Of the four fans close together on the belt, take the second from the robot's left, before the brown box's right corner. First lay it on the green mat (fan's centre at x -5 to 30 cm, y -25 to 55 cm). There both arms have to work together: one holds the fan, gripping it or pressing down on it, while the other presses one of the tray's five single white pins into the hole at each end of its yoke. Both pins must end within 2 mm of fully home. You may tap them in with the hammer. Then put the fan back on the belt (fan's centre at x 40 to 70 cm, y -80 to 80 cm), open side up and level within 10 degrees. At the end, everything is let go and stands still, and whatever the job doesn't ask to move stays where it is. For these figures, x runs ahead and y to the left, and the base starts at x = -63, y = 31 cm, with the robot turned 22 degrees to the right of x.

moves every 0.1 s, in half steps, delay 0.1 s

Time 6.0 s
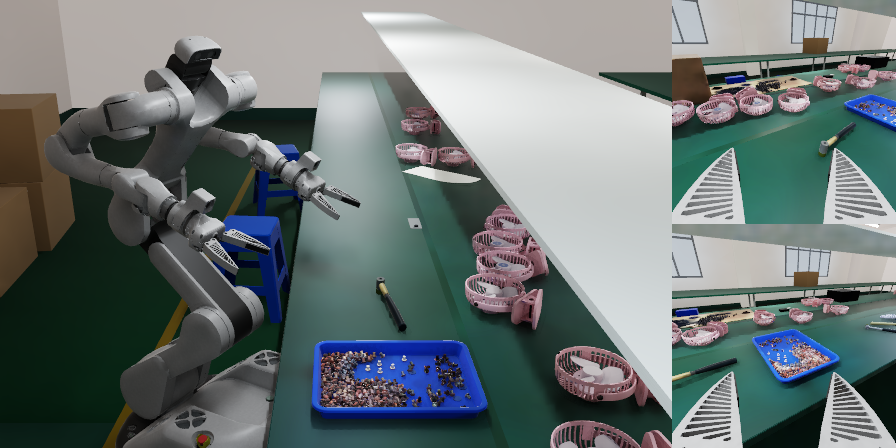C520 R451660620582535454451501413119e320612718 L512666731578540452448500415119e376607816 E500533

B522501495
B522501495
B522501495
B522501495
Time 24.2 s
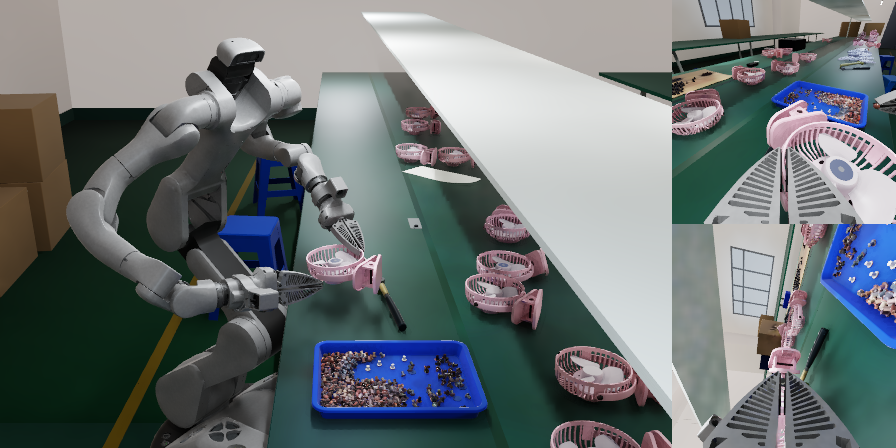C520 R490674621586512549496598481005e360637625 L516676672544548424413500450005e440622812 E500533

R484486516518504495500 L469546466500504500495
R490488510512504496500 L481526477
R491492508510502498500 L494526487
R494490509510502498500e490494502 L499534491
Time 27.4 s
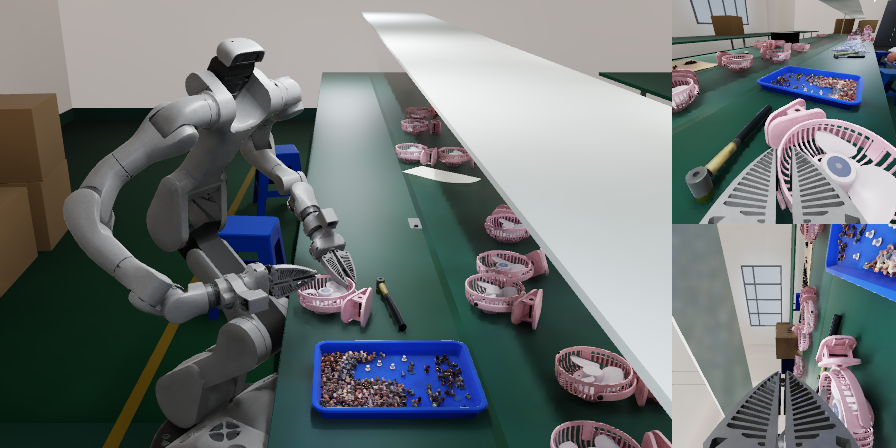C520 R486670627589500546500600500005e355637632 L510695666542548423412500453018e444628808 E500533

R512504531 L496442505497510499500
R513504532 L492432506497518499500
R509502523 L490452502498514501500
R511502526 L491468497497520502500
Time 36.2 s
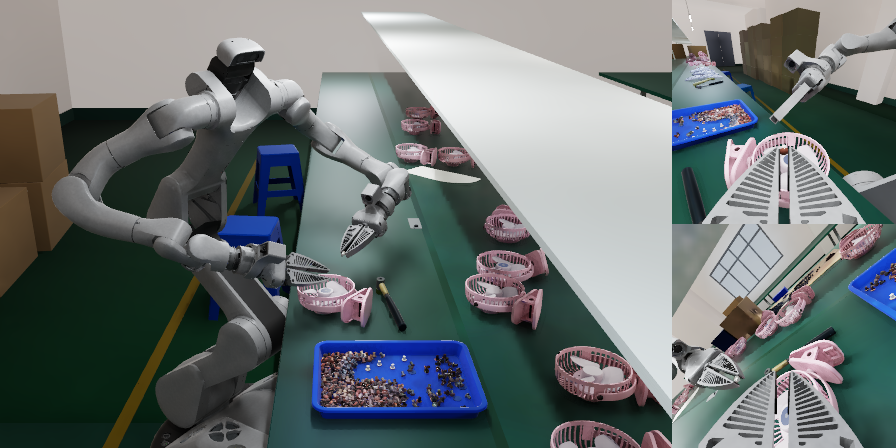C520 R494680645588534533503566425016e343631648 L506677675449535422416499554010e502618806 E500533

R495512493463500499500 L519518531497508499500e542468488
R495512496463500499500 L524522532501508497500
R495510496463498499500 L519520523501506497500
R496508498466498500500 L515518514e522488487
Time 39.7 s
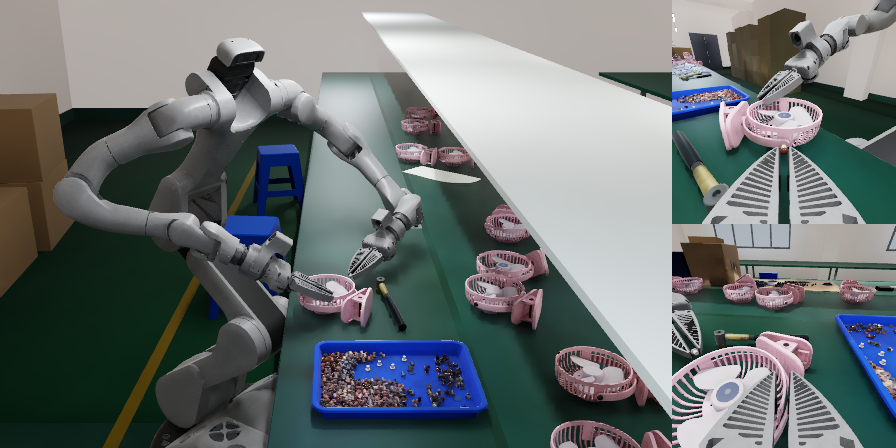C520 R496694642588548504505498400016e340628651 L511698684443532424420500560010e517618794 E500533

R506510498 L497514502498500501500e515498487
R506506498 L510506500
R505502497 L509502499
R503500498
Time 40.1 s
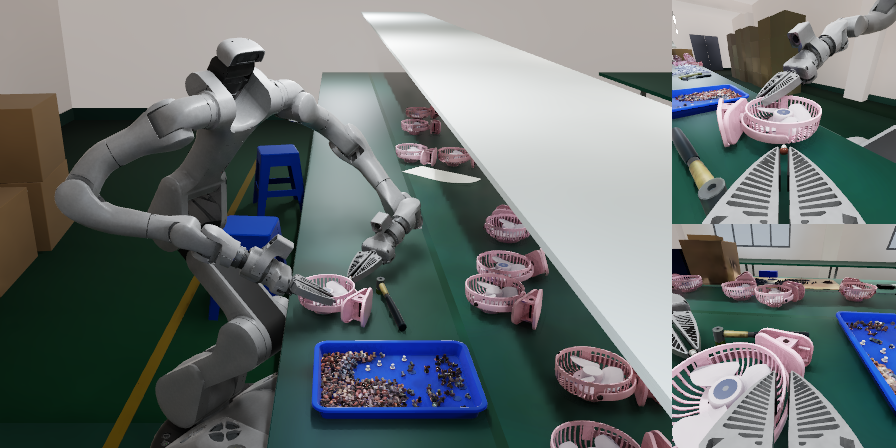C520 R497696642587548504505498400016e341629651 L511700684443531424420500560010e518618792 E500533

hold
hold
hold
hold
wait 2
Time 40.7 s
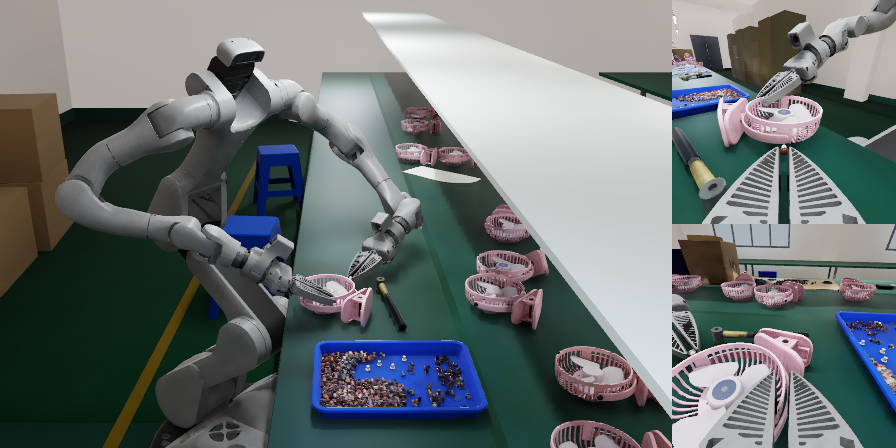C520 R497696642588548503505498400016e341629651 L511700684443531424420500560010e518618792 E500533

hold
R500498500500500500484
R500498500500500500484
R500500500500500500493
R500500500500500500493
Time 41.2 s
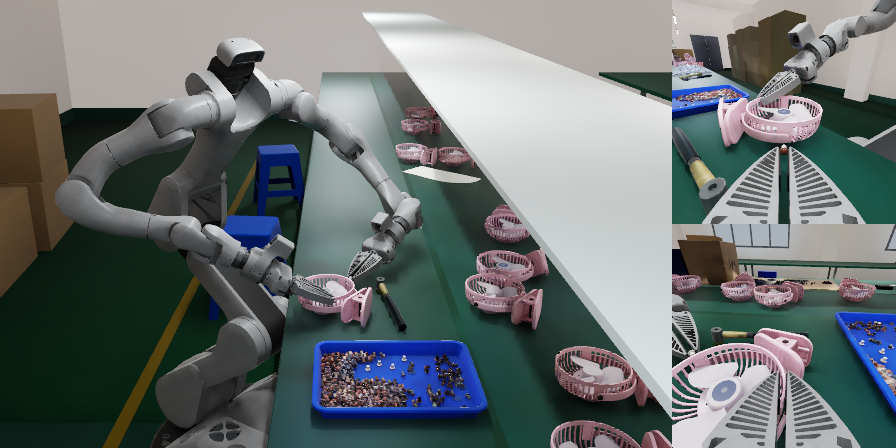C520 R497696642588548503505498400008e341629652 L511700684443531424420500560010e518618792 E500533

R500500500500500500493
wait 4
L494502492
L489504484503500498500
L485508481
L485510486
L490508492
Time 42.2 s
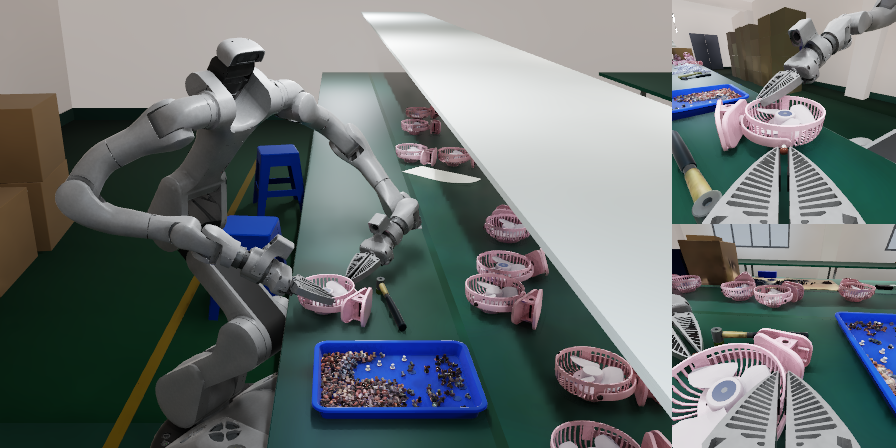C520 R497696642588548503505498400008e341629652 L508701680443533424420500560010e518618792 E500533

L492506491
L492506491e510494493
L493504493e511494492
L500496493497500499500
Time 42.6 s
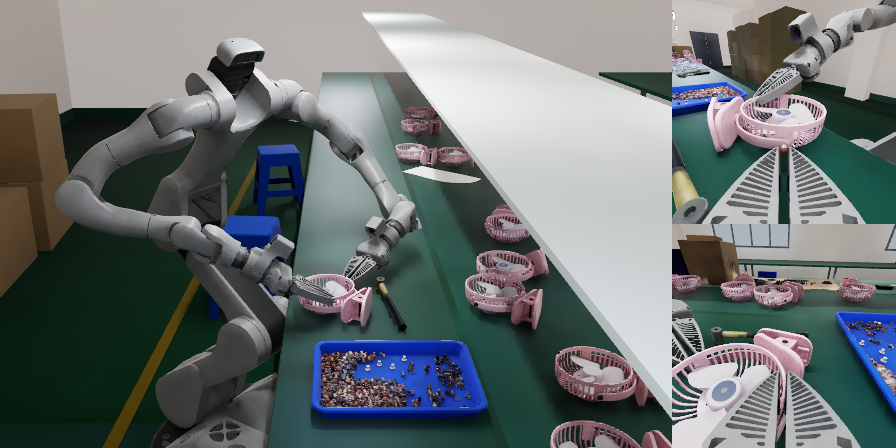C520 R497696642588548503505498400008e341629652 L506702679443533425420499560010e519619791 E500533

L499498491
L496498491495500503500
L493498490493500505500
L492498489493500505500
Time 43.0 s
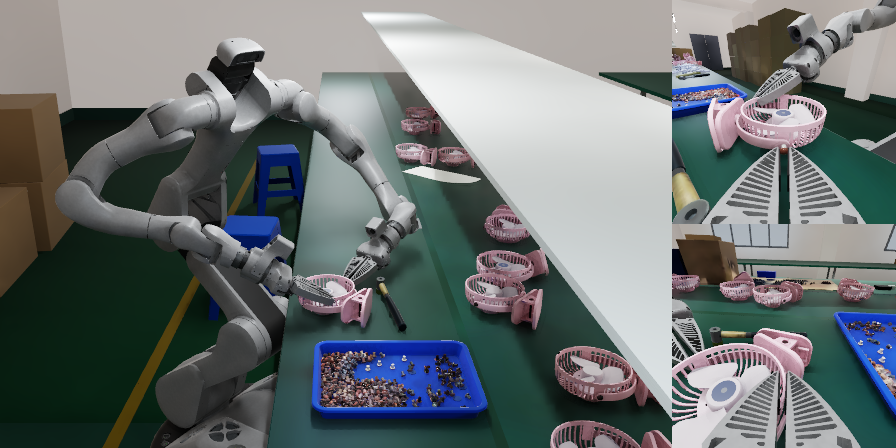C520 R497696641588548503504498400008e341629651 L506702678443531424420500560010e519619790 E500533

R501498504 L492496488495500503500e507508485
R500498507 L492494491e508500490
R500500510 L498494494
R501500512 L498494494
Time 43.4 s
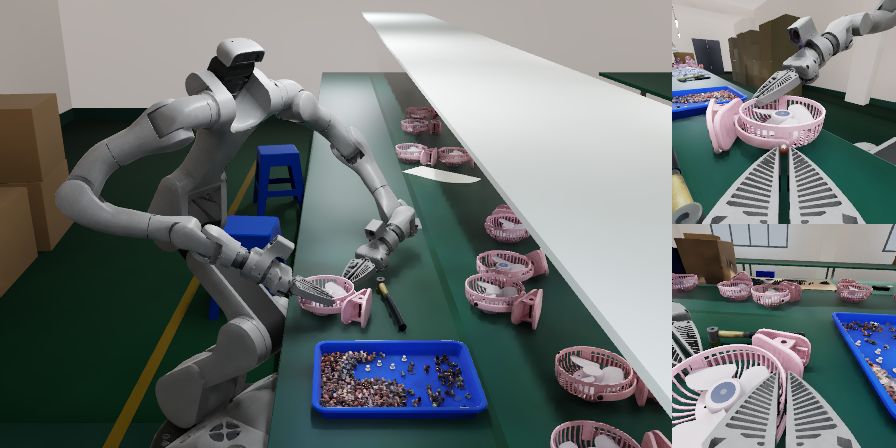C520 R497696640588548502504497400008e341629651 L505703677443529423420499560010e520621789 E500533

R501500512 L498494494
R499500513 L497494495
R499500513 L498494497
R499500513 L498494497
R499500513 L497494495
R499500513 L497494495
R499500513 L498494497
R499500513 L498494497
R499500513 L497494495
R499500513 L497494495
R499500513 L506494508
R499500513 L515494521
R500500510 L525474529502498499500
R500498507 L529460531507494495500
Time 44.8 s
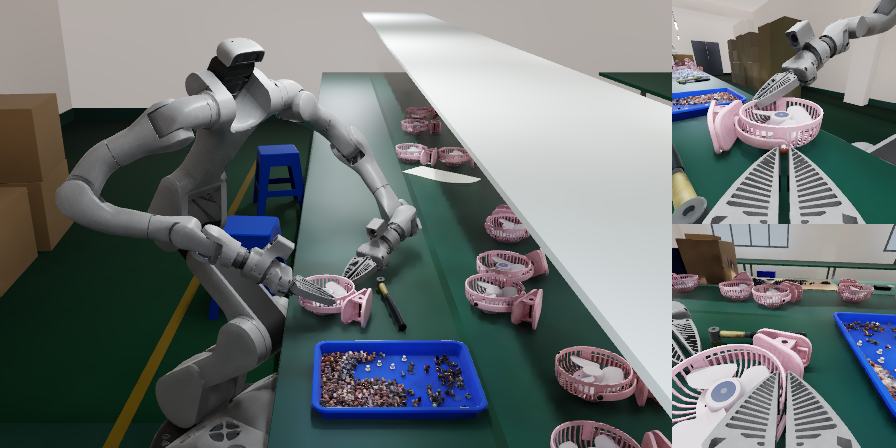C520 R497696641588548503504497400008e341629651 L507701680442528423420500560010e520620789 E500533

R499498506 L515480521505496497500
L501508512
L498514501
L497512499
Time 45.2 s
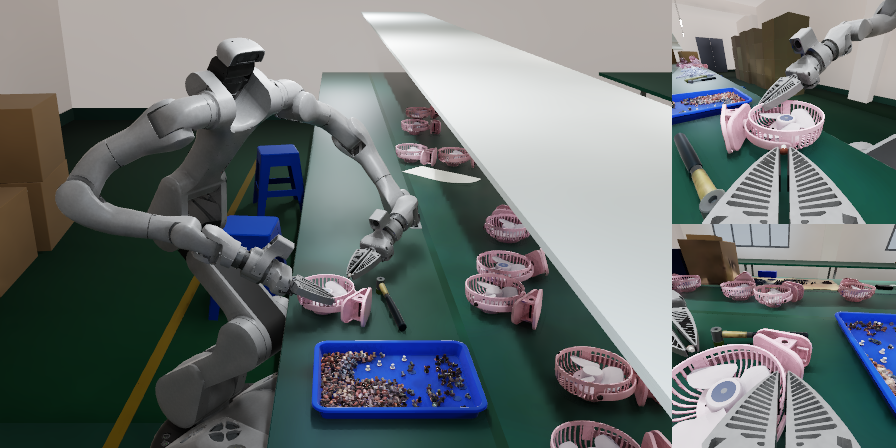C520 R497696642588548503505498400008e341629651 L510698683445531423419500558010e520614793 E500533

L499512498
L499512498
L498510501
L498504501
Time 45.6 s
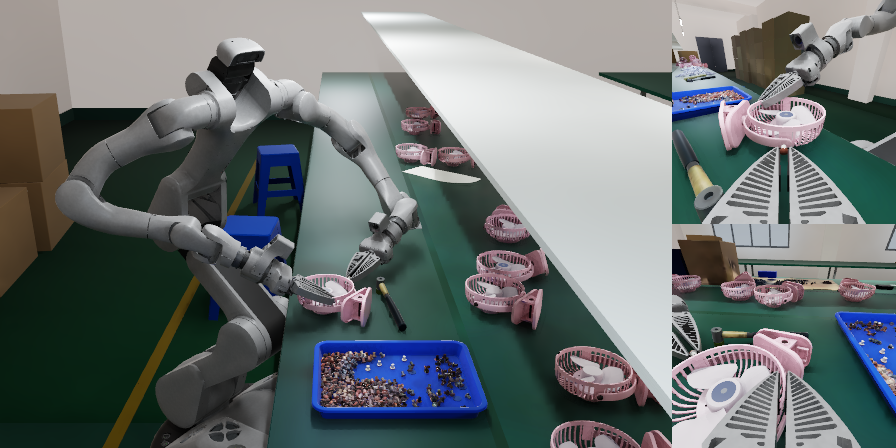C520 R497696642588548503505498400008e341629651 L509700682445531422419500558010e520616792 E500533

hold
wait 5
L496506498
L492508496503502501500
L490508490
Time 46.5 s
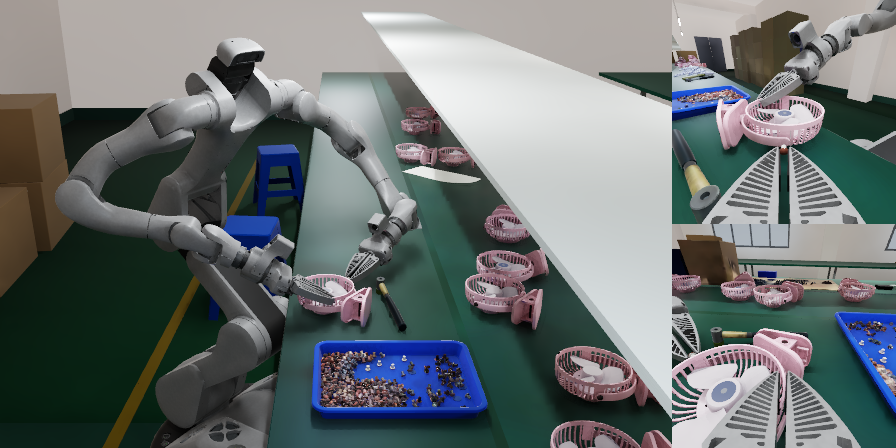C520 R497696642588548503505498400008e341629651 L509701682444531423419500559010e520616792 E500533

L491506484
L494504487
L495502489
L494504487
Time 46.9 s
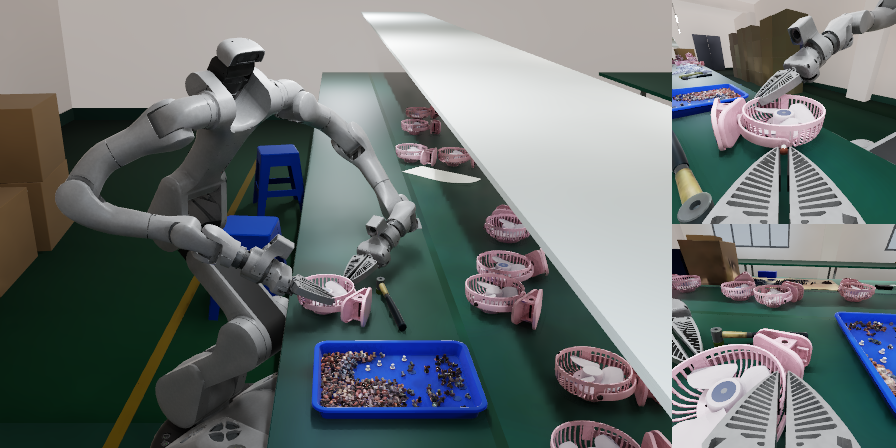C520 R497696642588548503505498400008e341629651 L507702680444532424419500559010e520617791 E500533

L493504490
L494502492497500502500
L494502492492500506500
L496498491487500509500
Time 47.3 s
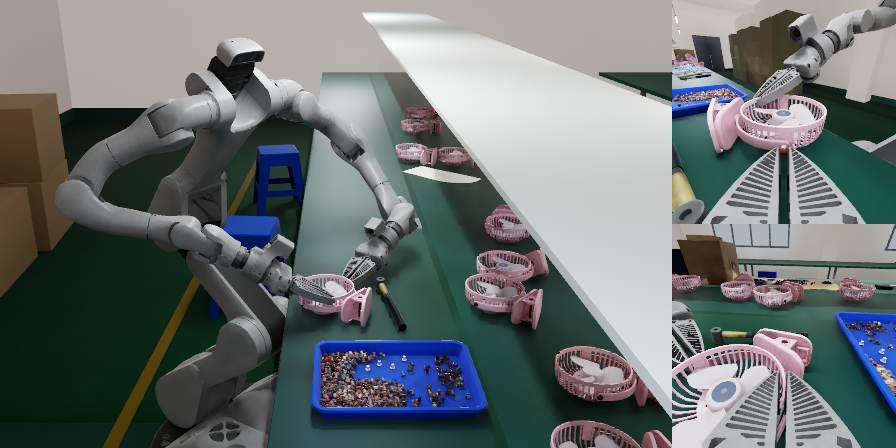C520 R497696642588548503505498400008e341629651 L505702678443529423420500559010e520620789 E500533

L496498491484500511500e501540463
L498498490485500510500e504536461
L500496490487500506500
L499496491493500505500
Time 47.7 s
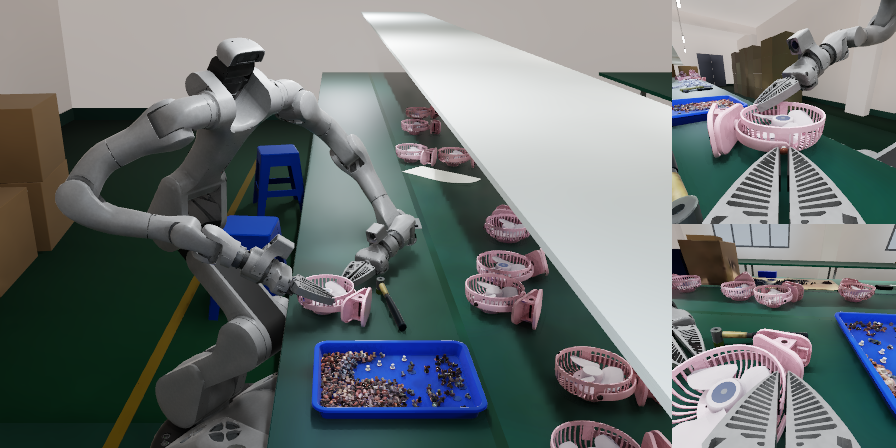C520 R497696641588548503505498400008e341629651 L505703678441518421420500560010e519627784 E500533

L500496493
R501502504 L499496496
R501502504 L499496496
R501502504 L499496496
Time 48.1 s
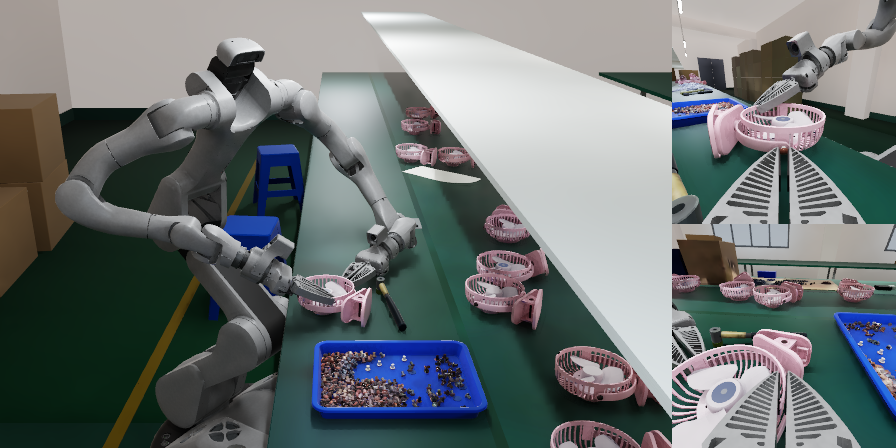C520 R497696641588548503505498400008e341629651 L505703677441517421420500560010e519628782 E500533

R501502504 L499496496
R501502504 L498496497
R501502504 L498496497
R501502504 L499496496
R501502504 L499496496
R501502504 L498496497
R501502504 L498496497
R501502504 L499496496
R501502504 L499496496
R501502504 L498496494
R501502504 L498498494497498502500
R501502504 L498498494
R499502506 L497498495e512496489
R500502507 L497498495e514494488
R500502507 L501496497
